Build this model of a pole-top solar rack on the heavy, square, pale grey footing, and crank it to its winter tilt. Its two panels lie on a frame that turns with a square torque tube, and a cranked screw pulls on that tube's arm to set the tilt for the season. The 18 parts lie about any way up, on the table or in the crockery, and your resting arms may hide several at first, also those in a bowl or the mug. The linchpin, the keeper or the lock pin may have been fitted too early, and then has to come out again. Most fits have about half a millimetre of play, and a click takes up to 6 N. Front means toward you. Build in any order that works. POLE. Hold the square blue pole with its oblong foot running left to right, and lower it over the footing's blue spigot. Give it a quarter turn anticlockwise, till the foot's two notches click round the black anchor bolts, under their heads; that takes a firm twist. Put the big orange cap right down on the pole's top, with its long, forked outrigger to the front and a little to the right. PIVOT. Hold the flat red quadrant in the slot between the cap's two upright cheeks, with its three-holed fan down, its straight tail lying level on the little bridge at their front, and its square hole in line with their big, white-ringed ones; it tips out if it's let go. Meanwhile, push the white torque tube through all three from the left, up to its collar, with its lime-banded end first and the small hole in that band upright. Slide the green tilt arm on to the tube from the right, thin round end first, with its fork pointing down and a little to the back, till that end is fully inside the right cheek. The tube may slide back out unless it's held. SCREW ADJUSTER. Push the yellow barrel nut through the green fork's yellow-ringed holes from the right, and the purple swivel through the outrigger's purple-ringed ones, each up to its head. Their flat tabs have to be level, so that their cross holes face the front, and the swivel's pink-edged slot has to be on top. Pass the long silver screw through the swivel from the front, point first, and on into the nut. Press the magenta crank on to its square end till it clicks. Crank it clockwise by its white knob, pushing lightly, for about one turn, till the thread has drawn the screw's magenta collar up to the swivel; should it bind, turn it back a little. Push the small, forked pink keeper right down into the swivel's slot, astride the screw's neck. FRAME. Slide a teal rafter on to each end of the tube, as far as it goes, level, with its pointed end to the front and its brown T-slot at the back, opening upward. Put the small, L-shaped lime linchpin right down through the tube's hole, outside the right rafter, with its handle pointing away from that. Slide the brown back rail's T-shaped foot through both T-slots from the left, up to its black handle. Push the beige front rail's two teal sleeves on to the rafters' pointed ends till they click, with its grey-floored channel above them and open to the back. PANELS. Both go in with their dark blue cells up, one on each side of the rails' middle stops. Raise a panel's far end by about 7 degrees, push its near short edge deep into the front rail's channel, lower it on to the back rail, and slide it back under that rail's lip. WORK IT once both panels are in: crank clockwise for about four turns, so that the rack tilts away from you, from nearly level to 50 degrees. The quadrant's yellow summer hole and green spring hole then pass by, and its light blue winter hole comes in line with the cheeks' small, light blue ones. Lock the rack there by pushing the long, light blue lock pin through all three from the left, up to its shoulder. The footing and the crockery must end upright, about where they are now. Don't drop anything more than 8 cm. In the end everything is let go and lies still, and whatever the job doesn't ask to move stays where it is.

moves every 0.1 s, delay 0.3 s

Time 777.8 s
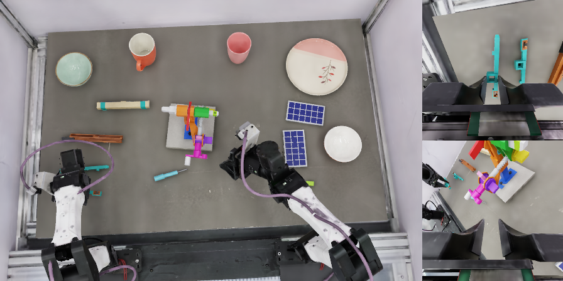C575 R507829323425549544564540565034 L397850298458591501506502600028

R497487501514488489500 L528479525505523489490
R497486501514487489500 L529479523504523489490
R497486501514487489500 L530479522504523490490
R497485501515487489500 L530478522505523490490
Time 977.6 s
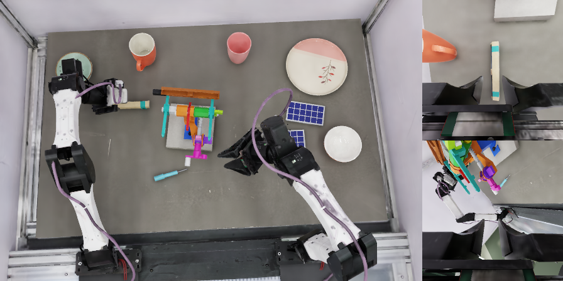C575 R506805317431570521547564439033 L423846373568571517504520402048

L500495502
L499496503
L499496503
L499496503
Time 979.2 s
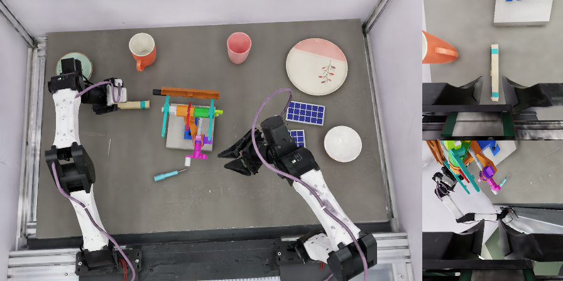C575 R506805317431570521547564439033 L424844373569570517505519402048

L506515495491501500500
L506514494492501500500
L506515496493501501500
L507517497493501501500
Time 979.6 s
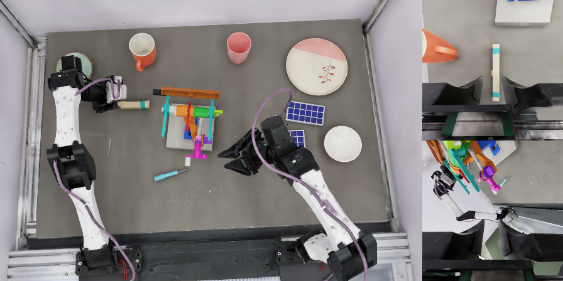C575 R506805317431570521547564439033 L423845374570570515506515401048

L506520500495501501500
L506522500496501501500
L506521499497501501500
L506520498498501502500
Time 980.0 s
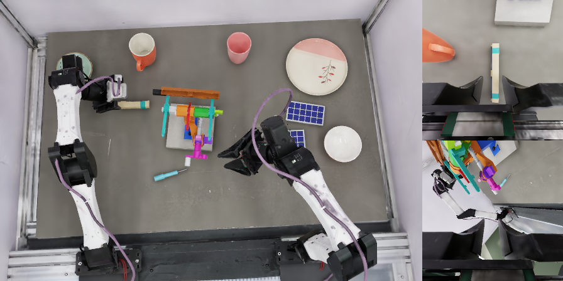C575 R506805317431570521547564439033 L424847375570570513506511401048

L506522497497502502500
L506523495497502501500
L505520497498502502500
L505519497498502502500
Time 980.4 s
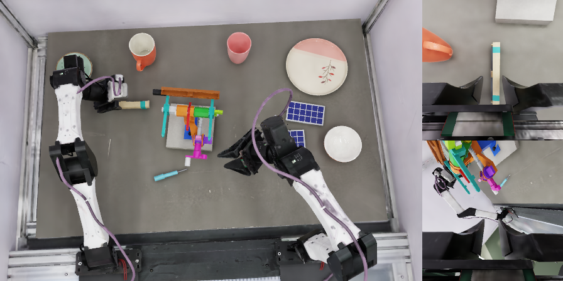C575 R506805317431569521547564439033 L424850374570570511507509401048

L505517497498502502500
L505514498
L505514497498502502500
L505514497498502502500
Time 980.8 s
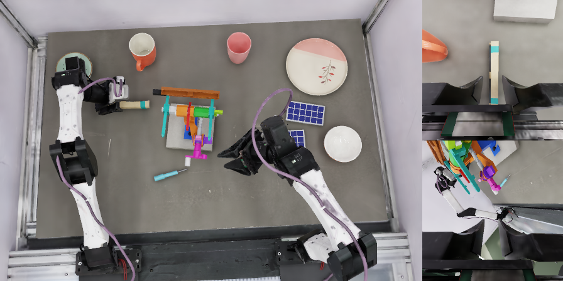C575 R506805317431569521547564439033 L424852374571570511506509401048

L505514497498502502500
L504514497498501502500
L502511498
L499508499
L497503501
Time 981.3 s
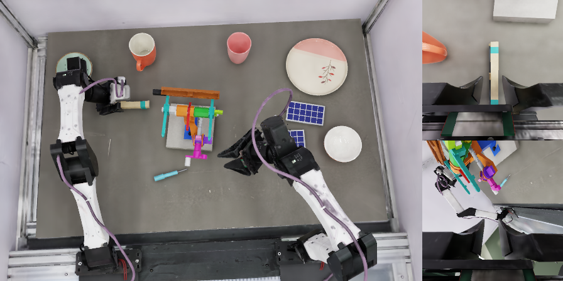C575 R506805317431569521547564439033 L425853374570570510505509401048

L497500501
L498500499
hold
hold
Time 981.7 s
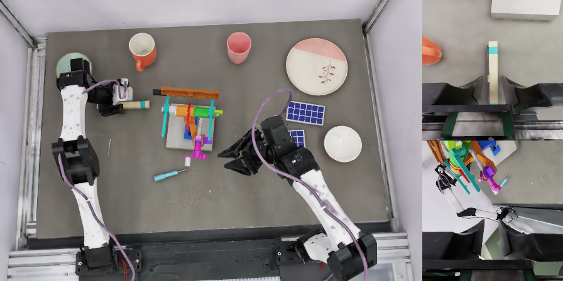C575 R506805317431569521547564439033 L426855374569571509505508400048

hold
hold
hold
hold
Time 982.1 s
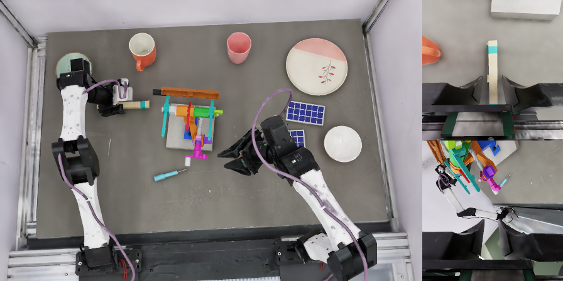C575 R506805317431569521547564439033 L426856373569572509505507400048

L500498500
L501498501
L500498501500500499460
L500498501500500499460
L500498501500500499464
L501498500500501499476
L502498500500501499476
L501497501500501499476
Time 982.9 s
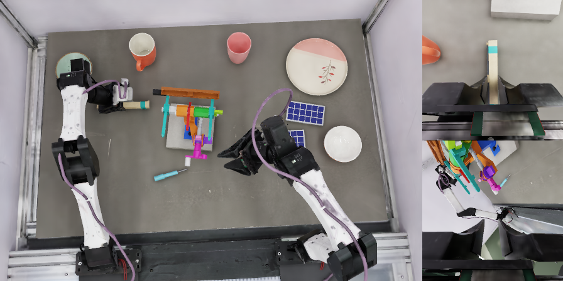C575 R506805317431569521547564439033 L426856373569572509505507400025

L501497500
L501498500
L501499499
hold
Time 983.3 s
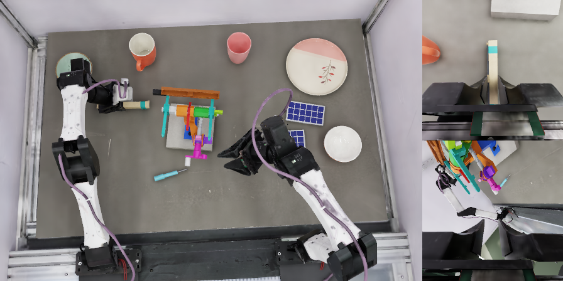C575 R506805317431569521547564439033 L426855374569572508505507400025

hold
hold
hold
hold
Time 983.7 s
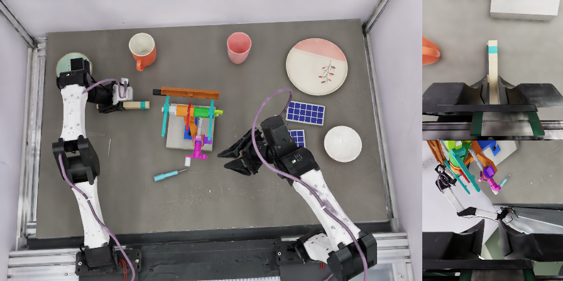C575 R506805317431569521547564439033 L426855373570571508504506400025

hold
hold
L499484491
L497469482501500500490
L494462470502501501490
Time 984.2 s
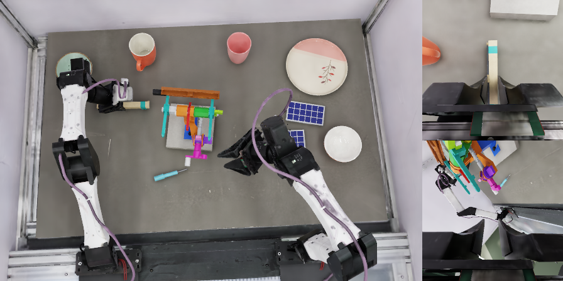C575 R506805317431569521547564439033 L426855373570571508504507400025

L490453464505500502490
L489453461506500502490
L489460462507499502490
L491473470506499502490
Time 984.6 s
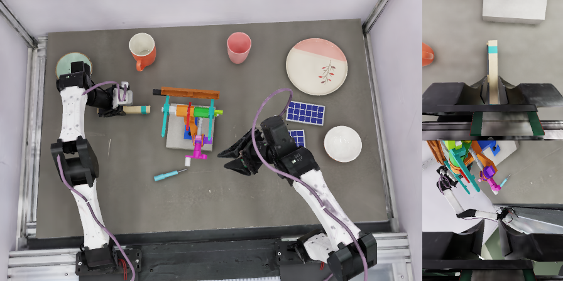C575 R506805317431569521547564439033 L427851365571571504503503400025

L498480470504499502490
L504481469503500502490
L508479464502500502490
L506478474503500502490
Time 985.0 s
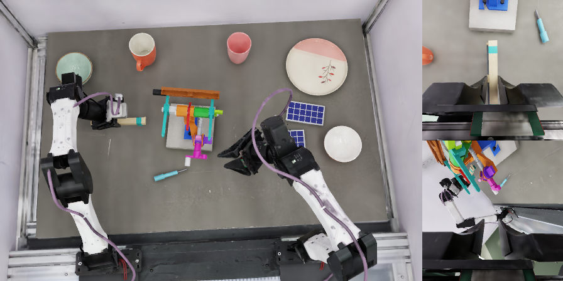C575 R506805317431569521547564439033 L426842353571571505503504400025

L509477475503499502490
L512479472501499502490
L518480463
L515482472
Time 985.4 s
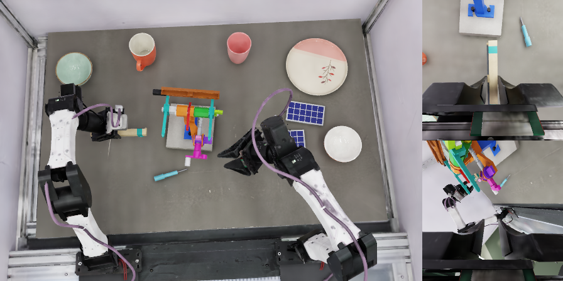C575 R506805317431569521547564439033 L428837344571571506503505400025

L516480473500499502490
L517482473498498502490
L522482466497498502490
L526479463497498502490
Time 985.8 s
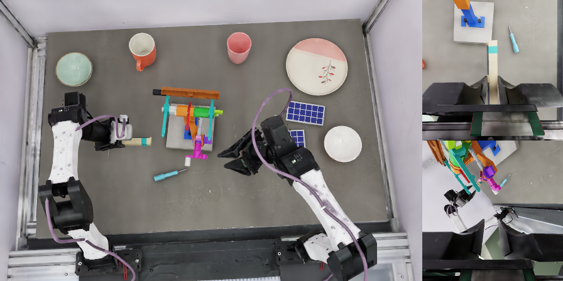C575 R506805317431569521547564439033 L433832336571571504502504400025

L527477464497497502490
L526478466497497502490
L527482468497497502490
L528484469496496502490
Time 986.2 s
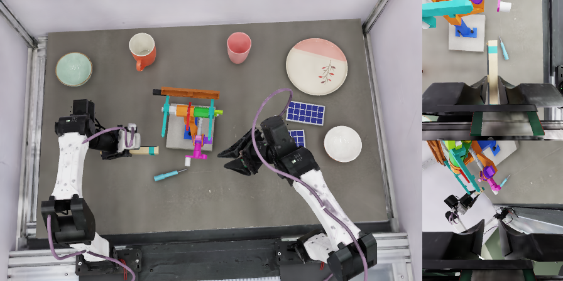C575 R506805317431569521547564439033 L442825325570571502501502400025

L528484472497496502490
L530483477498496503490
L531484481499496503490
L531485485499496503490
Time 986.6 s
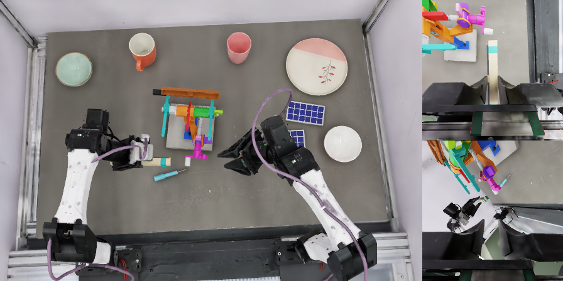C575 R506805317431569521547564439033 L452819315570571499499499400025

L532487493501496503490
L534486500503496503490
L538484507506497502490
L537485523508499501490
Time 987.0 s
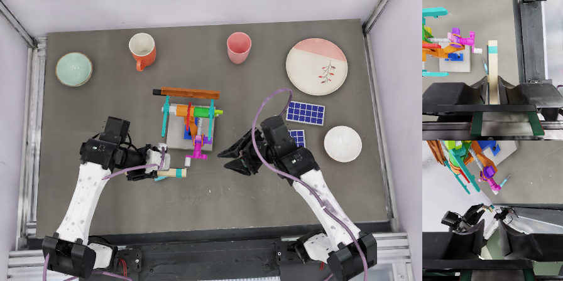C575 R506805317431569521547564439033 L462814309571571495497496400025

L533491535508499501490
L526499542507499501490
L516505541506498502490
L508503537506498502490
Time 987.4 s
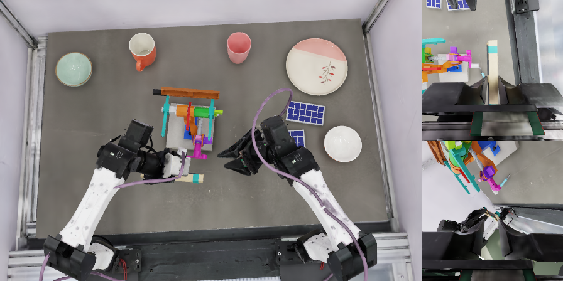C575 R506805317431569521547564439033 L475810307570571492492496400025

L505499533507498502490
L502498529507498502490
L500499524506498502490
L498500522506498502490
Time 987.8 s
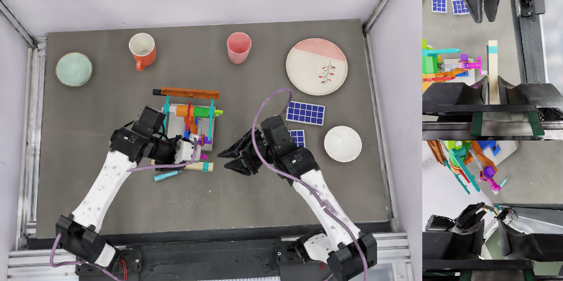C575 R506805317431569521547564439033 L481811317570571491492495400025

L497499521506497502490
L496499521505497502490
L495499522505497502490
L495499522505497502490
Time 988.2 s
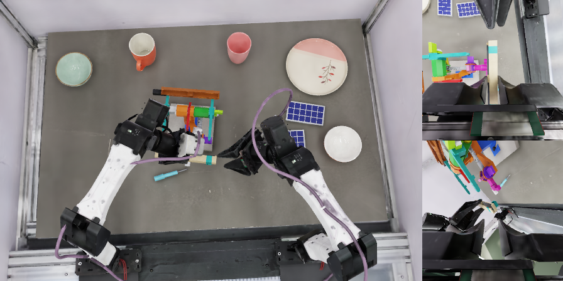C575 R506805317431569521547564439033 L482811320570571491491496400025

L495500518505497502490
L495500514505497502490
L495499512505498502490
L495499511505498502490
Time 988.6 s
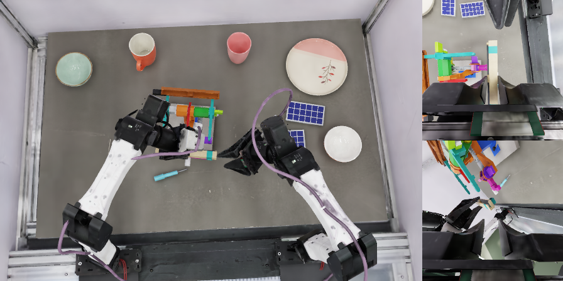C575 R506805317431569521547564439033 L482811323570571492492497400025

L495498511505498502490
L495498512505497502490
L496499511505498502490
L497499509504498502490
L499499507503499501490
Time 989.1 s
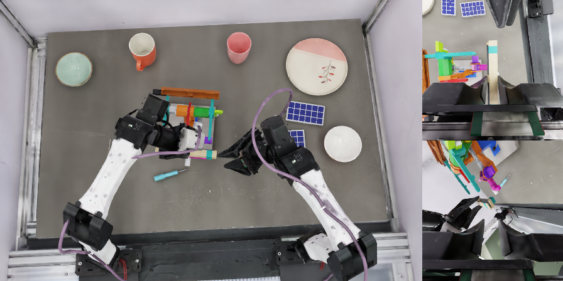C575 R506805317431569521547564439033 L482811324570571493492498400025

L501499505
L501500503
L501500502
hold
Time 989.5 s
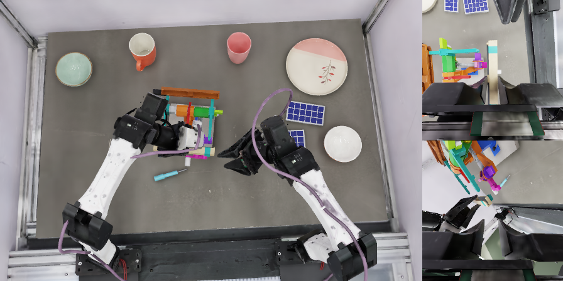C575 R506805317431569521547564439033 L481811326569573496494500400025

hold
hold
hold
hold
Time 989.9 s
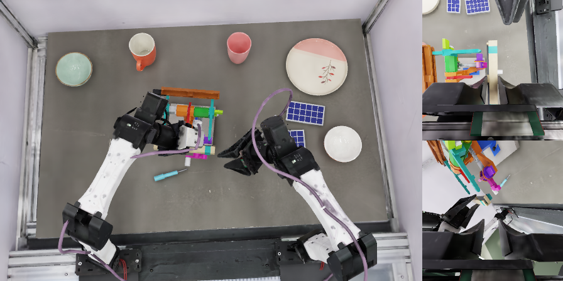C575 R506805317431569521547564439033 L481811326569573497494501400025

hold
L500499499498500499490
hold
L501498500496500500490
L501497499496500500490
L502497498495500499490
L500498496494500499490
L500498495494500499490
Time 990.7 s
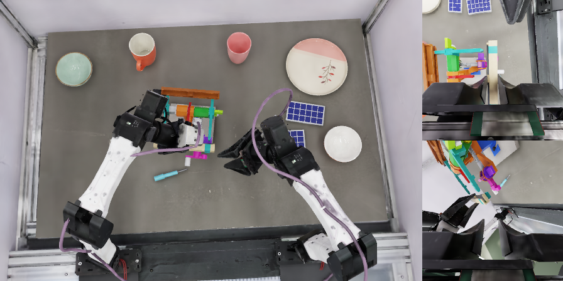C575 R506805317431569521547564439033 L481810328569573497494501400025

L501497496494501499490
L502497495494501499490
L501496495494501499490
L501497496495501499490
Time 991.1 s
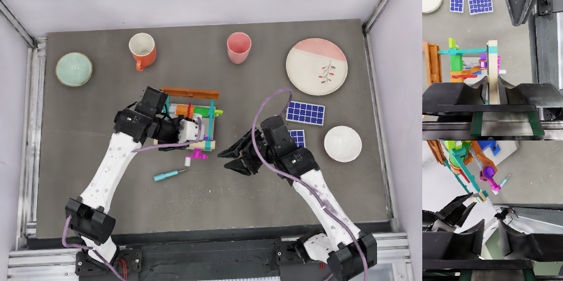C575 R506805317431569521547564439033 L481810330569573497495500400025

L501496497495501498490
L502497499496501498490
L502497501497500498490
L501498500497500498490
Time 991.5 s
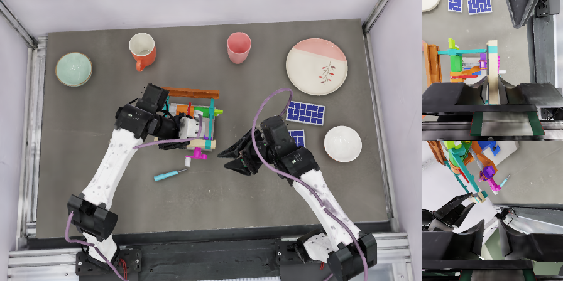C575 R506805317431569521547564439033 L481809330568573494495496400025

L501498499
L501498499
L501498499
L501498499
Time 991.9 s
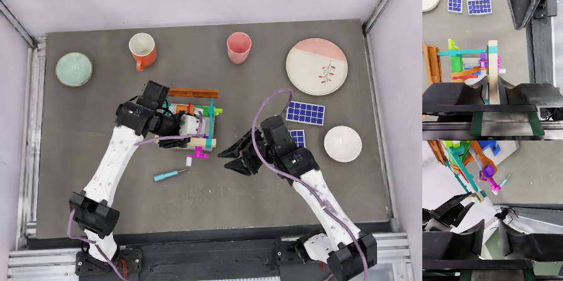C575 R506805317431569521547564439033 L481809331569572493495495400025

L501499499
hold
hold
hold
hold
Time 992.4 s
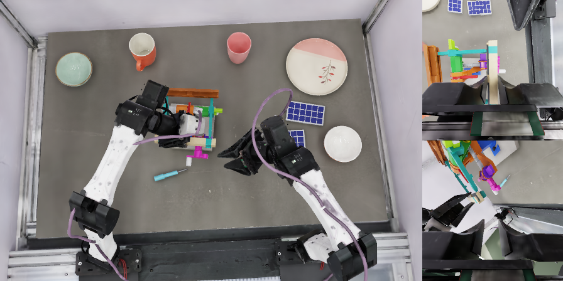C575 R506805317431569521547564439033 L481808331569572492495494400025

L502500498
hold
hold
L501500499
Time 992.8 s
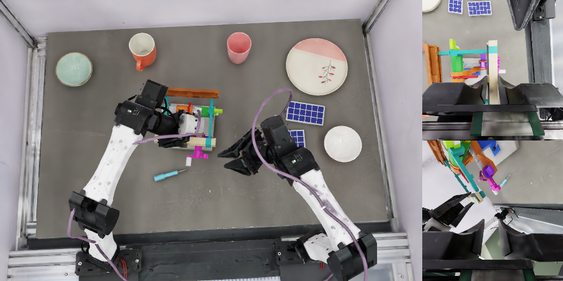C575 R506805317431569521547564439033 L481808331570571492495494400025

L501499500
L502499503
L502499505
L501500506
L500501505
L499501505
L498501506
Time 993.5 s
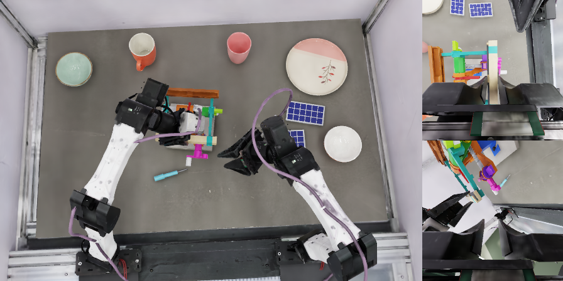C575 R506805317431569521547564439033 L482808333570571493495495400025

L498501507
L498500508
L498500507
L498500507
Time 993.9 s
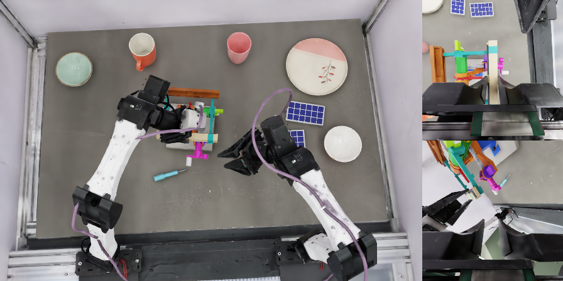C575 R506805317431569521547564439033 L483809334570571492495493400025

L498500506503501499490
L498499506504501499490
L498499506504501499490
L498500506504501500490
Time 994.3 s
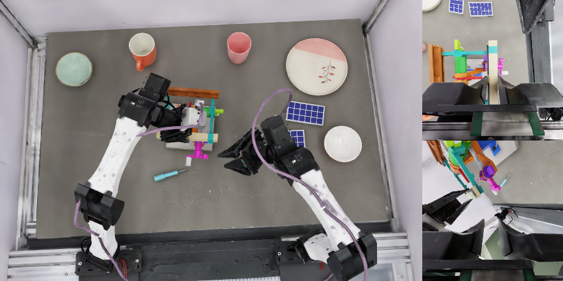C575 R506805317431569521547564439033 L483809334570571490495491401025

L498500506503501500490
L499500505503500500490
L499500505
L500500505
L500500505
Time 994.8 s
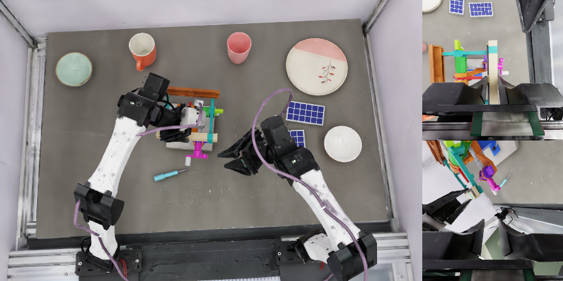C575 R506805317431569521547564439033 L482809335570571490495491401025

L500500505
L500500504
L500500504
L500500504
L500500504
L500500503
hold
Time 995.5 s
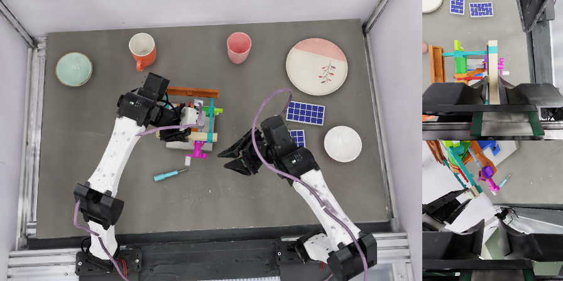C575 R506805317431569521547564439033 L482809335570571490495492400025

L499501497
L499501497
L499501497
L499501497
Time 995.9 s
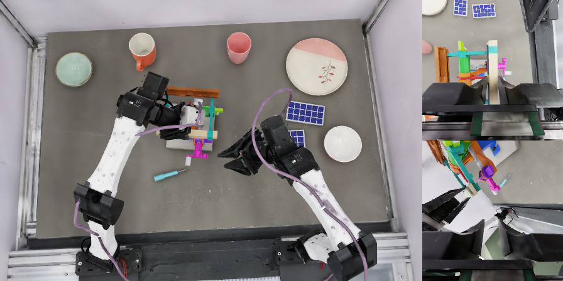C575 R506805317431569521547564439033 L482809337570571493495495400025

L499501497
L499501497
L499501497
L499501500
L499501503499499500490
L498501505
L498501508500499500490
L498501510
L498501511
L497501511
L497501511
L498501511
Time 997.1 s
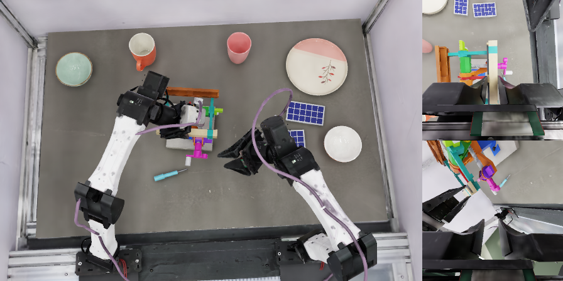C575 R506805317431569521547564439033 L482809338570571493495494400025

L499500510
L499500508
L499500507
L499500507
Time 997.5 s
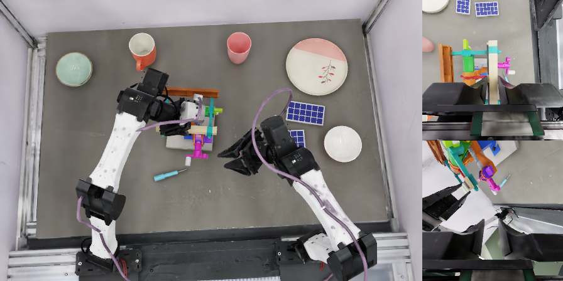C575 R506805317431569521547564439033 L482809340570571493496494400025

L499500507
L499500507
L499500507
L499500507
L499500507
L499500507
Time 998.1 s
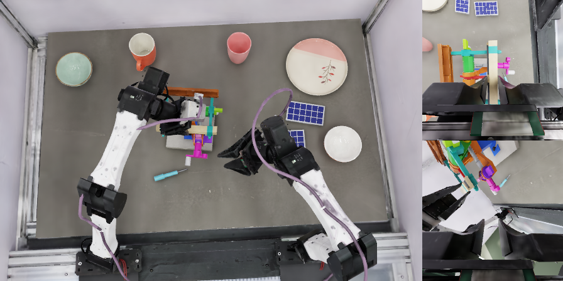C575 R506805317431569521547564439033 L482809340570571492496493400025

L499500506
L499500506503499499490
L500500506503499499490
L500500505503499500490
